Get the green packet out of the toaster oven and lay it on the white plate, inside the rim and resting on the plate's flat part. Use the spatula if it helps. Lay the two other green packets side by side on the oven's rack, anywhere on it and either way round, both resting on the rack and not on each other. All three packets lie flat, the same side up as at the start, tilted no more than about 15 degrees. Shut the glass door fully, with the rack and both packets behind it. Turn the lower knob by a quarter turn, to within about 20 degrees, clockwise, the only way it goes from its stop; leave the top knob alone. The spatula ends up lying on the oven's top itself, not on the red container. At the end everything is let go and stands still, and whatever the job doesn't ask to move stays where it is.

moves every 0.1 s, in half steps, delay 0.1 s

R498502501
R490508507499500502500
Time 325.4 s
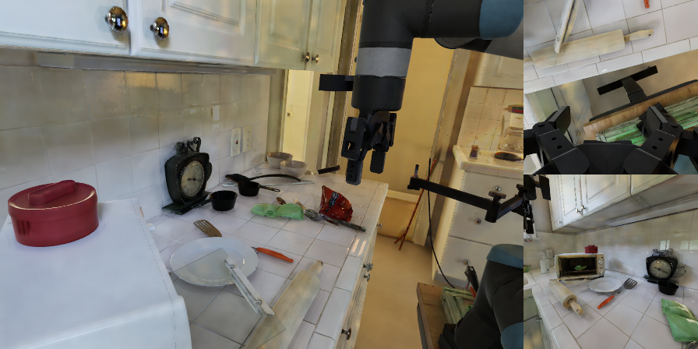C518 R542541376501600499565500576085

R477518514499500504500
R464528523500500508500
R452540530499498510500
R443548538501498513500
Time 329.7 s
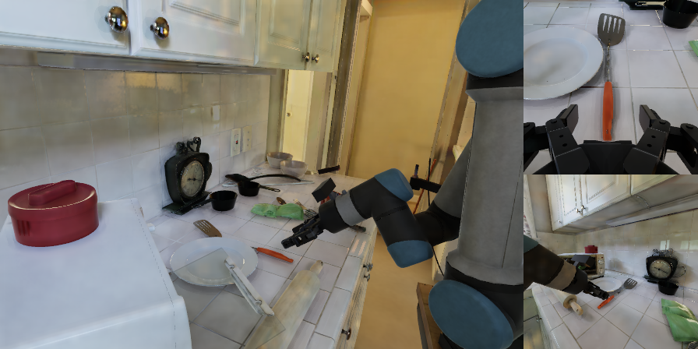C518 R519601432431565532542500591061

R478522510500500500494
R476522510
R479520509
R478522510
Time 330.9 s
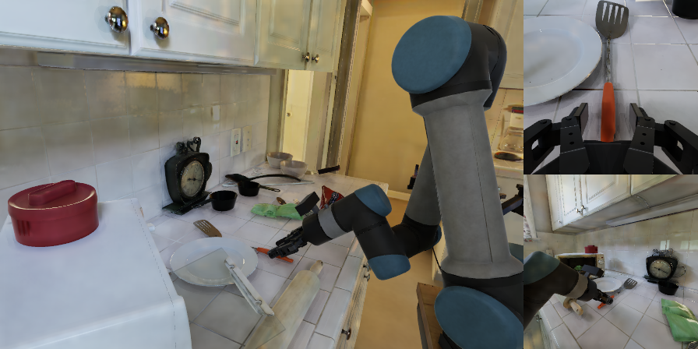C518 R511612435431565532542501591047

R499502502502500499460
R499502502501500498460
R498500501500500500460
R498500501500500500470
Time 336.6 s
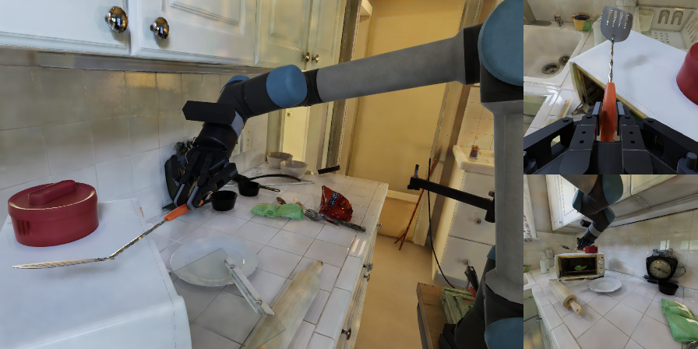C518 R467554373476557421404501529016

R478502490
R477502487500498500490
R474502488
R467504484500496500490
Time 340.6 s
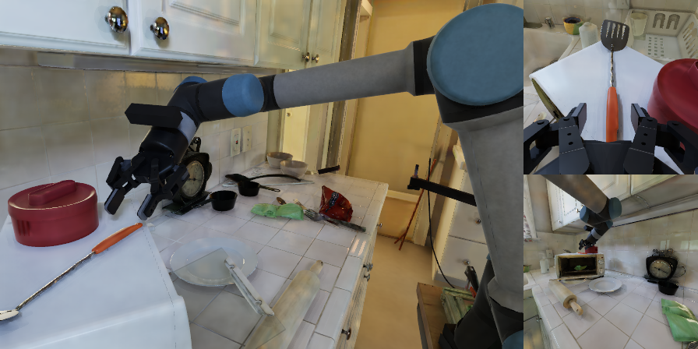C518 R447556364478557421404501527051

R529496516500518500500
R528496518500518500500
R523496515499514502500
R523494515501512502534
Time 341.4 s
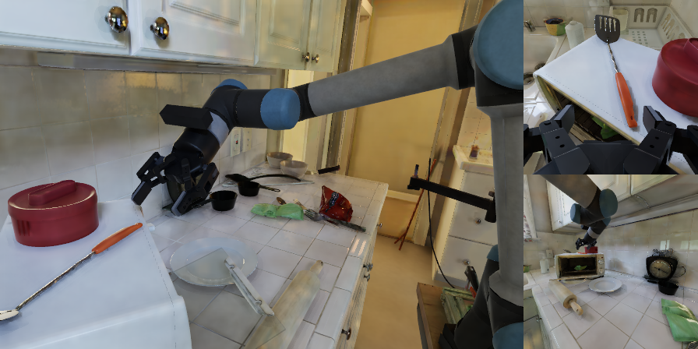C518 R456556369465557426410501544081

R516496511502510501500
R514496508499508502500
R514496510499508502500
R512496508499508502500
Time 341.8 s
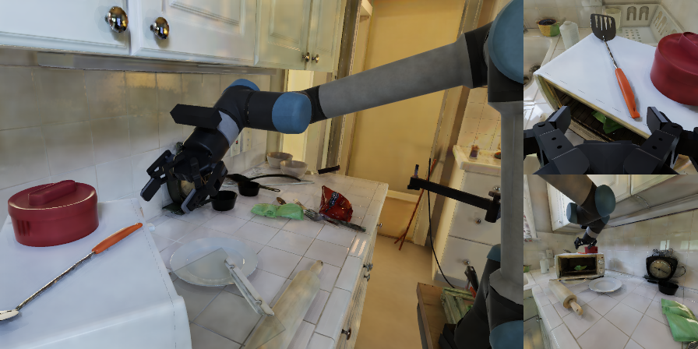C518 R458556371460557428413501549085

R519482514502520501500
R526468518502534501500
R523470515502528501500
R510486507500514500500
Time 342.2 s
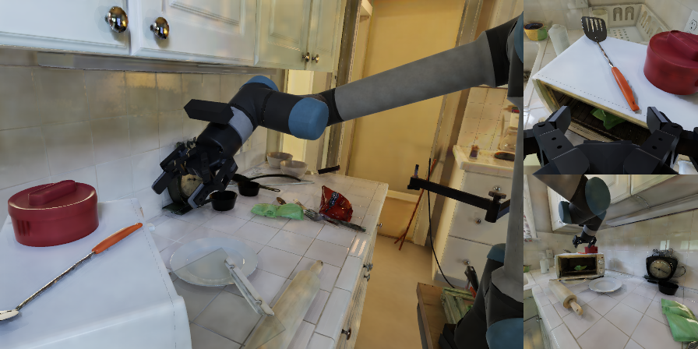C518 R462552373451557434420501561085

hold
hold
hold
hold
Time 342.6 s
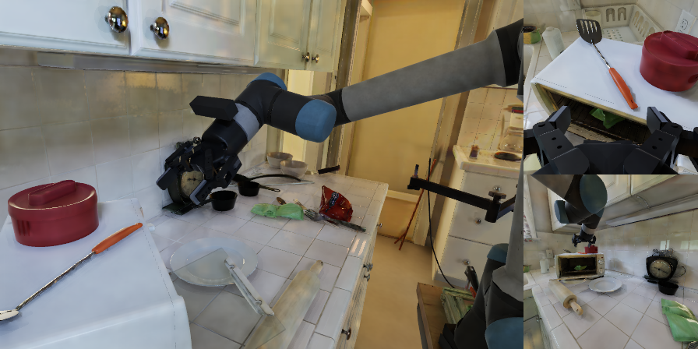C518 R462552374449557436422501563085

R500502500
R499512498502502501500
R497526497502506499500
R495542495505508495500
R496554493506512493500
R495564490506514493500
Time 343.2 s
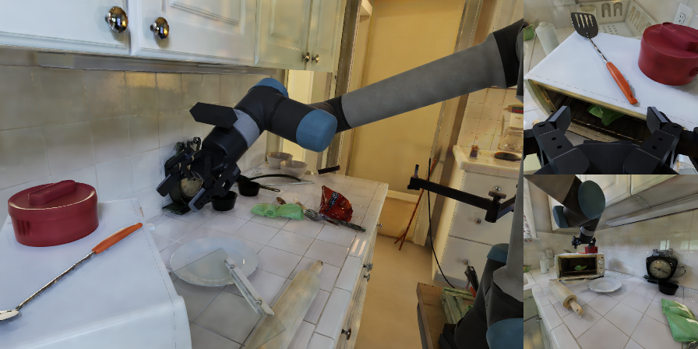C518 R462556373447559439425500566085

R495570488505518495500
R496574486505520495500
R501576484505522497500
R505574483505524497500
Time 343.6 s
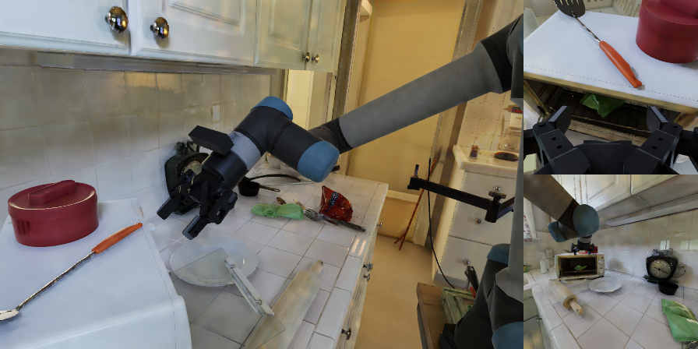C518 R461568372442563448433499574085

R507570481502526499500
R512564480502528501500
R514558479499530504500
R519548478498530506500
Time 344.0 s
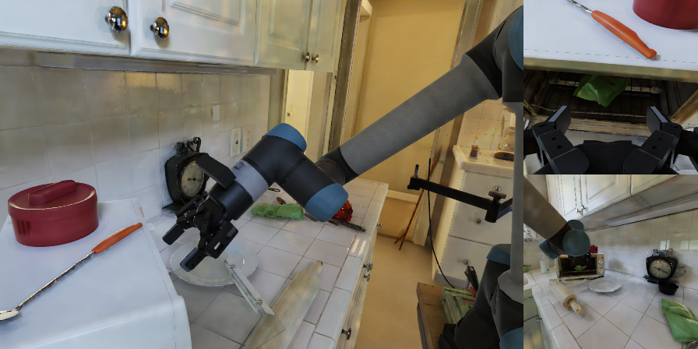C518 R463579369434563460446498584085

R523540479496528507500
R526532480496526507500
R528526483493524509500
R526520482493522509500
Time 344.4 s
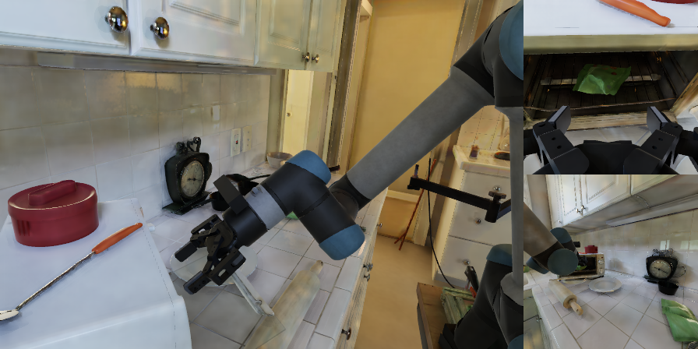C518 R467585365425559471462497592085

R525516484491520508500
R523510486494516507500
R517508490495512505500
R510506493497506503500
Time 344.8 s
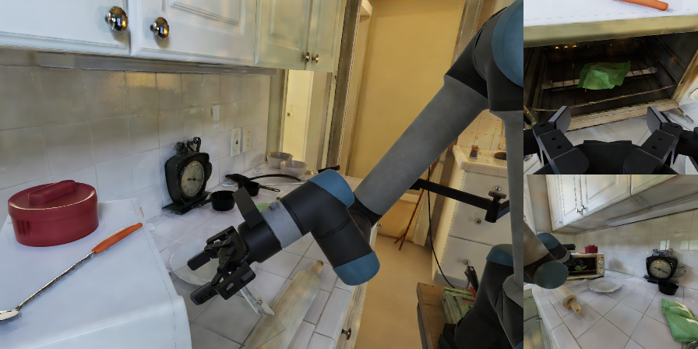C518 R471587363419554478474499596085

R505506495
R503504497
R501504498
R501504498
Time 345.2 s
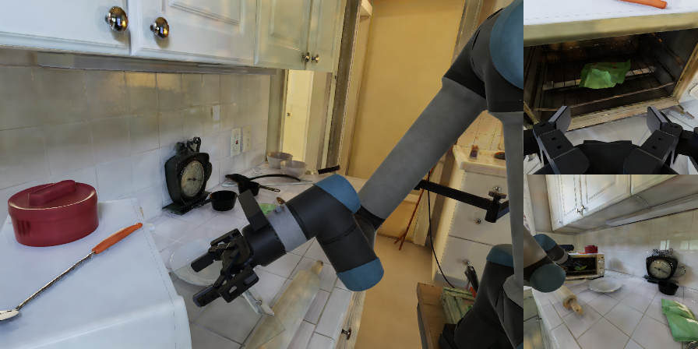C518 R472587363418553479475500597085

R501504498
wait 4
R489506495501502498500
R480510488501504496500
R475514485501504496500
R475514485501504496500
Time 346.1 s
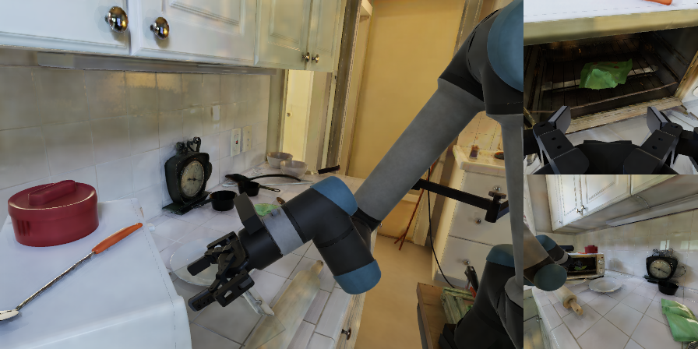C518 R470589361418554480477500597085

R475514487499504496500
R473512486499506496500
R474512488499506496500
R474514488
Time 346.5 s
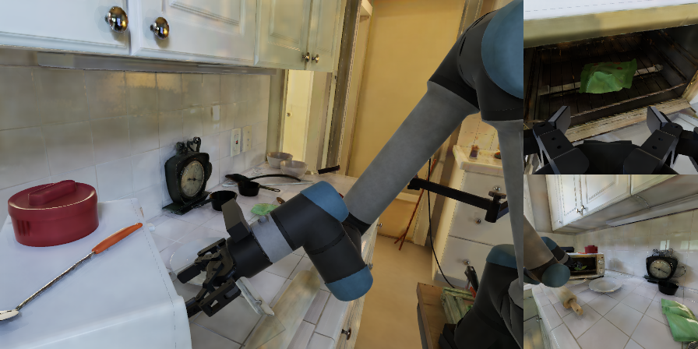C518 R466591358419555483479500598085

R472514488501504496500
R470514487
R472510488501504496500
R473510492
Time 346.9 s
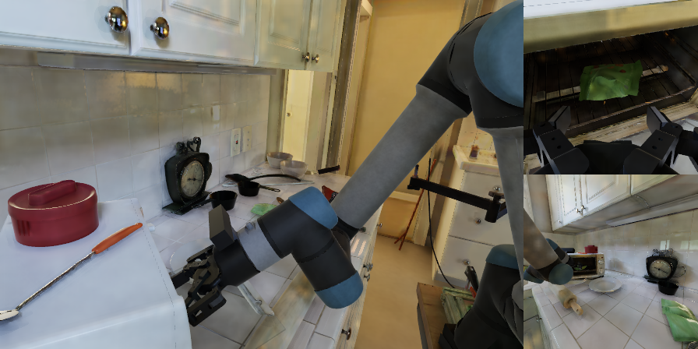C518 R461593356419557485482500598085

R471508494
R466510495
R471508494
R471508494
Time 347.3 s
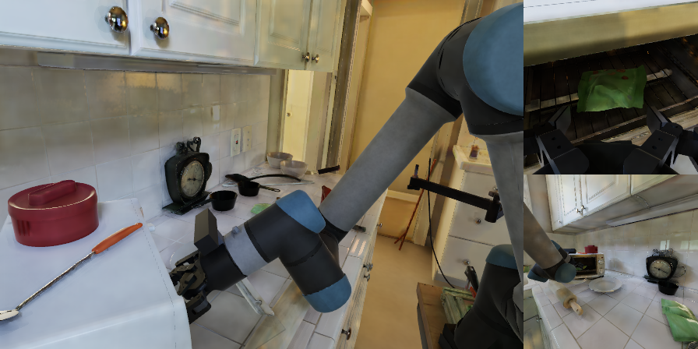C518 R456594355419557486482500598085

R470506496
R472506496
R478504498
R482502497
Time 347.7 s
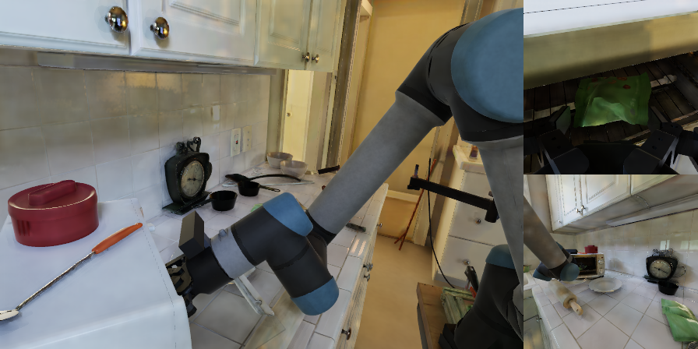C518 R451595354419557486482500598085

R488502499
R494502500
R498502501501502498460
R498502501501502498460
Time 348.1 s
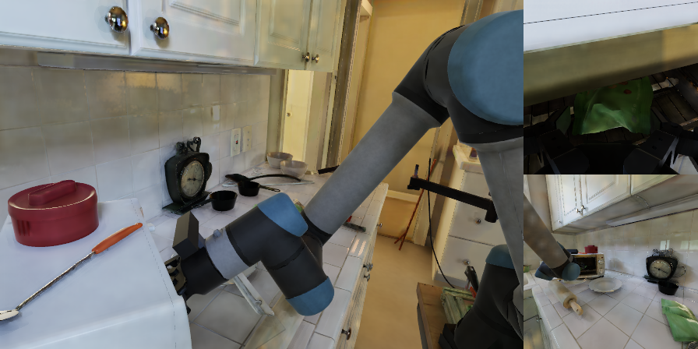C518 R450595353419557486483500598084

R500502500501500498460
R500500500500500500460
R502498501500500500460
R501502502500500500460
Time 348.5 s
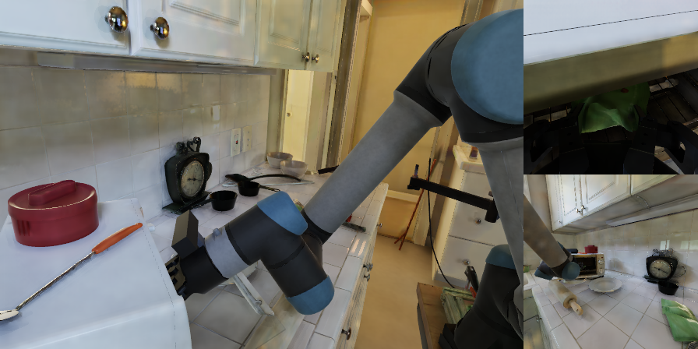C518 R450595353420558486483500598051

R501500502500500500460
R499496502500500500460
R500496500
R502496501
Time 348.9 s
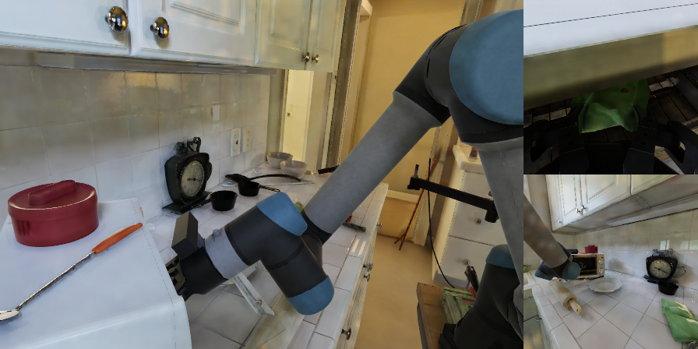C518 R450595353420558485483500598051

R502496501
hold
R518482503
R535468508
R542470512
R535484514
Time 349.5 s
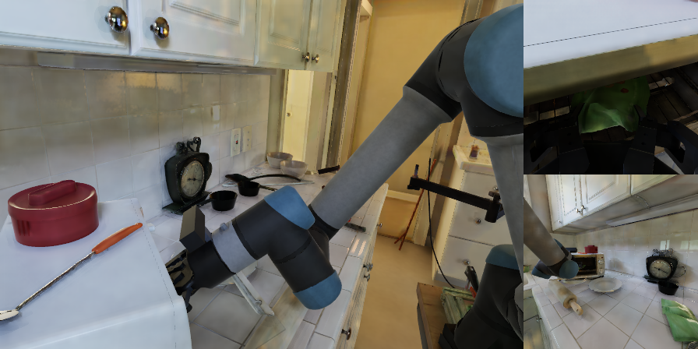C518 R453592354420558486483500598051

R531496515500496500490
R530494517
R529492516499494502490
R529490515
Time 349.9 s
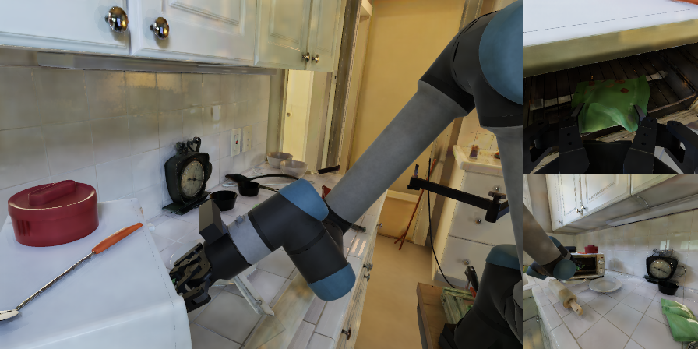C518 R459591357420558484481501598051

R529490515501496502490
R521492512
R518492518502494501490
R517492521499492502490
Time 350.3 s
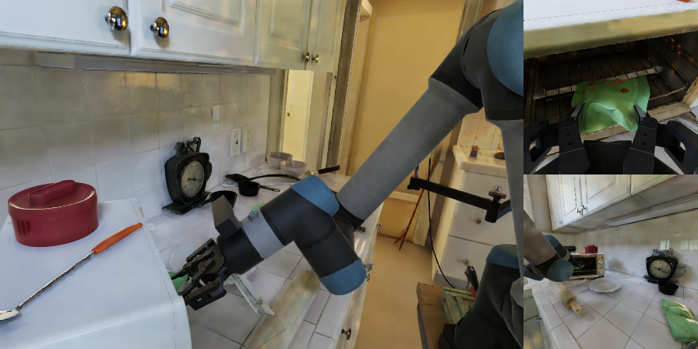C518 R464590359421558483479500598051

R521492527499490502490
R520494524499492502490
R520494524500492500490
R518494524500494500490
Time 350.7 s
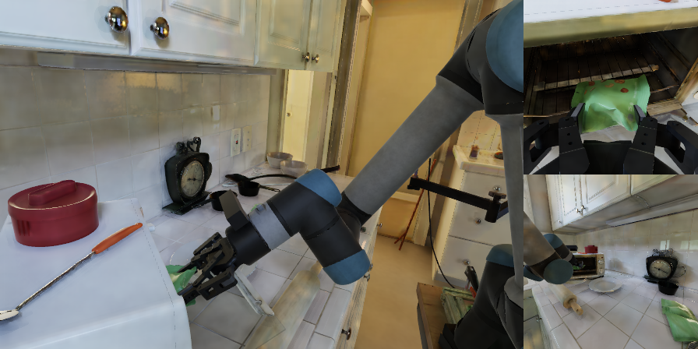C518 R467589364421558478474500596051

R517496521500494500490
R515496519500494500490
R514498516500494500490
R523476527500494500490
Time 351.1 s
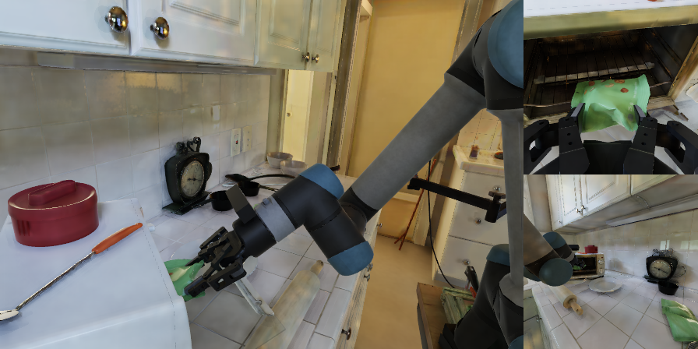C518 R470588367422558475470500595051

R533454538500494500490
R529458531
R513482512
hold
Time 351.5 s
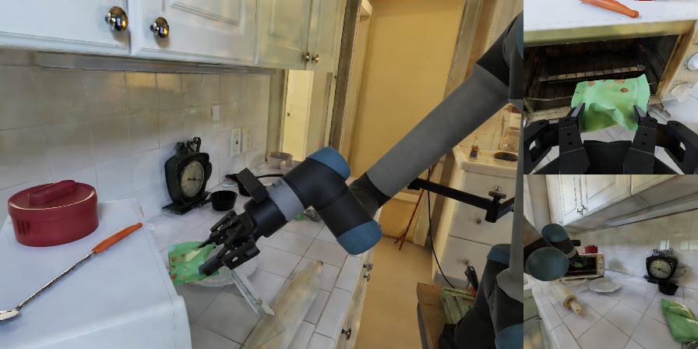C518 R474582373423558473467500594051

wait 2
R499504510501498498490
R493512540503494497490
R487522584504490495490
R483528624504488495490
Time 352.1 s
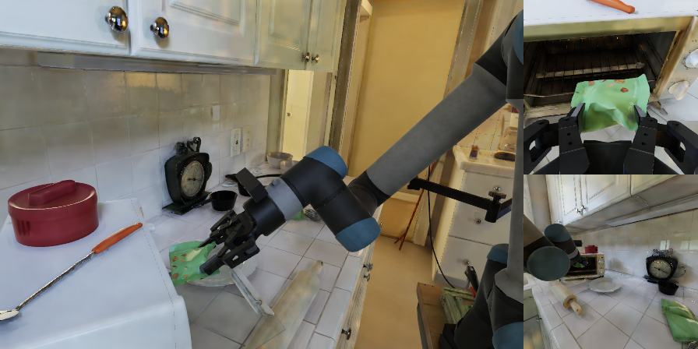C518 R474584377424559472465500594051

R488528652501488496490
R496522665501486498490
R504516668498488501490
R512508653496490505490
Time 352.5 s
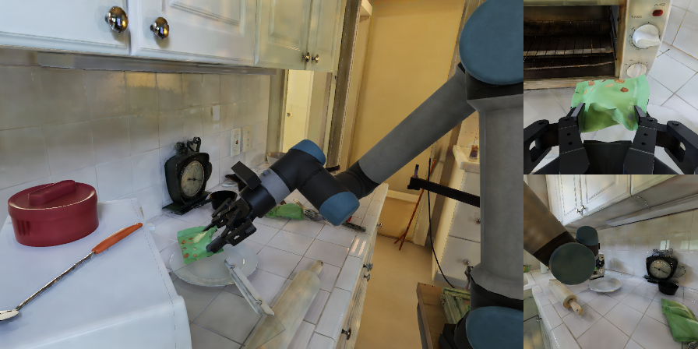C518 R472588403428561466457500590051

R514504627496494507490
R512500582496496507490
R505500539
R501502511
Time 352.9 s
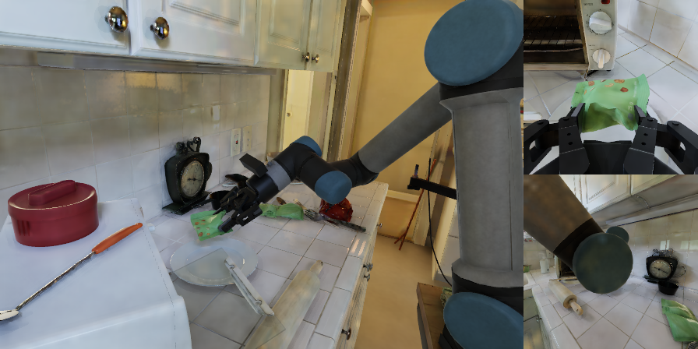C518 R474589423427558462454500589051

hold
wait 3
R499512502
R500524500
R500532500
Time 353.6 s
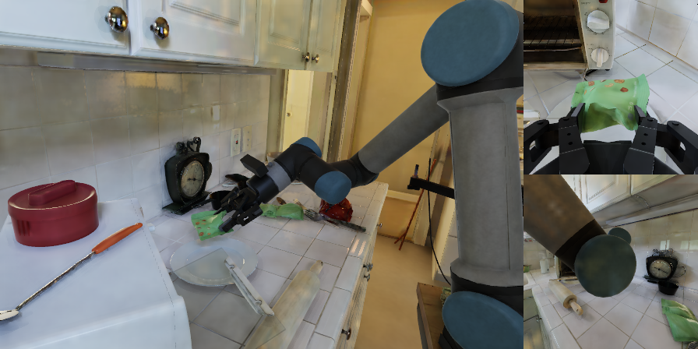C518 R474590424427557462454501589051

R500532500
R501532498502502501490
R501534498
R501532498
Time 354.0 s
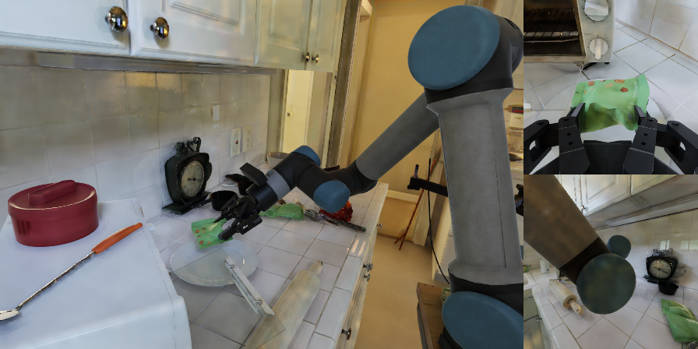C518 R474596424427557462454500589051

R501532498
R501532496
R501534496
R501532496
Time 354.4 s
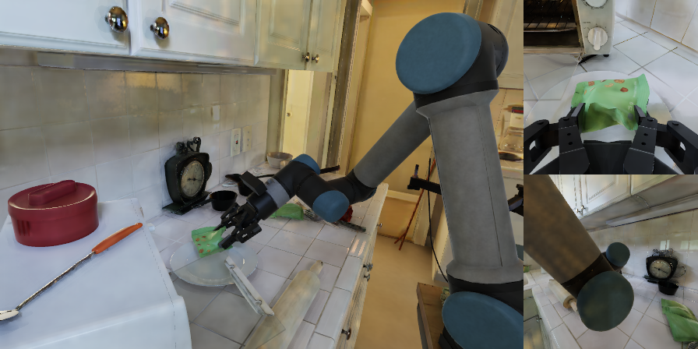C518 R474601424427557463455500589051

R501532496
R501532496
R501532496
R501526496
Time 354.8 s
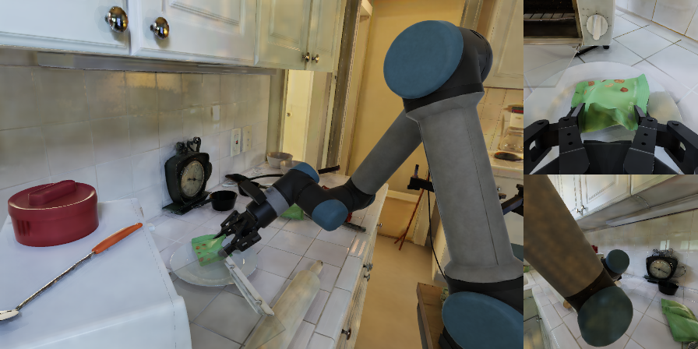C518 R474607424427557463455500589051

R501520496
R501516498
R501516498
R501512498
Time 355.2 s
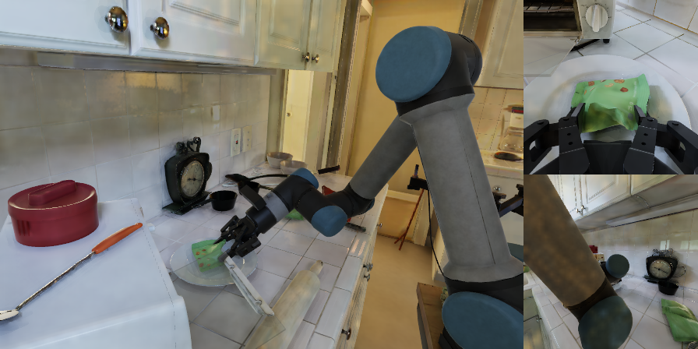C518 R475610424427557463455500589051

R501506498
R501502498501500498528
R501502498501500498528
R501500498500500500528
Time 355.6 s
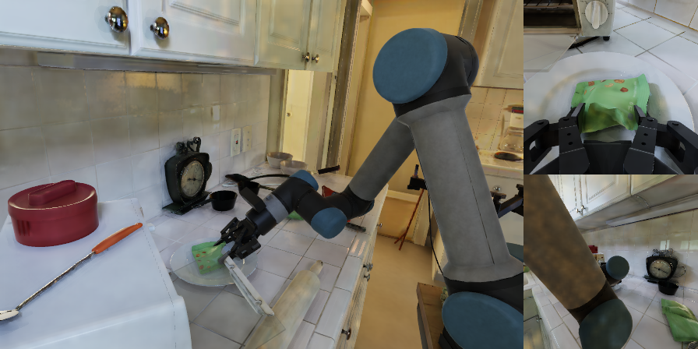C518 R475611424427558463455500589054

R501498498502500501521
R501500498500500500509
hold
hold
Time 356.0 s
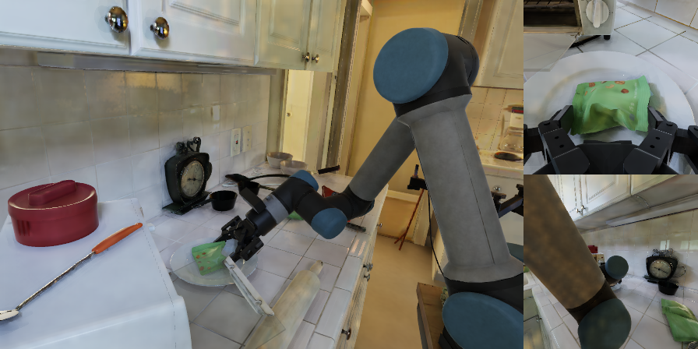C518 R475612424427558463455500589078

hold
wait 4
R516476511
R530454519
R543414525503514497507
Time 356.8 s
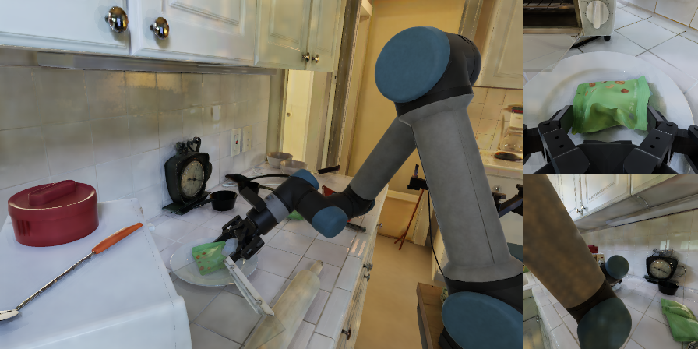C518 R476610424427558463455500589078

R541394524504526495507
R536388521504534493506
R530398519502530494500
R518440509501520496500
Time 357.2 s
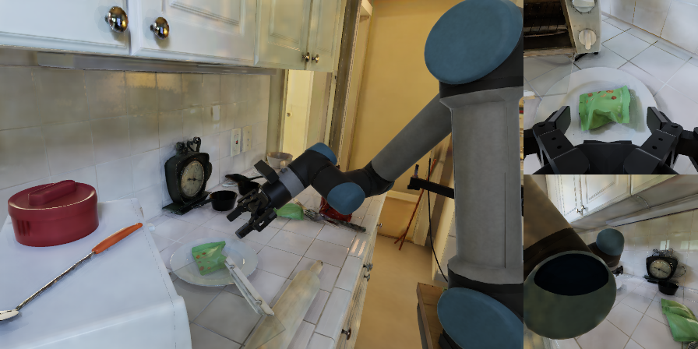C518 R483592429425561475468500595085

R509474505501508498500
hold
hold
hold
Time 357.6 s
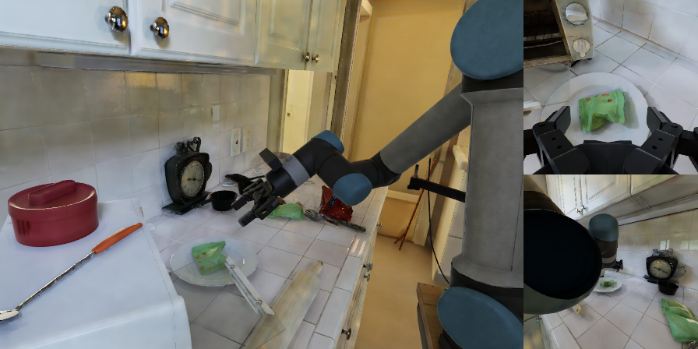C518 R484586430424562480474500597085

hold
R499502502
R500508508499506496500
R501516519496512491500
R499524531494520484500
R501530542493526481500
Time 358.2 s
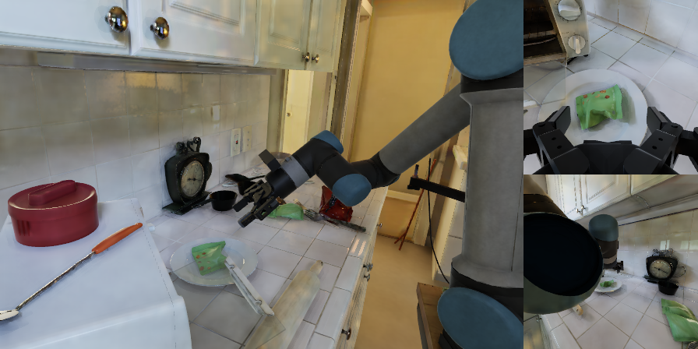C518 R485588432426565482479502598085

R500538552492532477500
R503542561493538475500
R505542570493544473500
R508542575493550473500
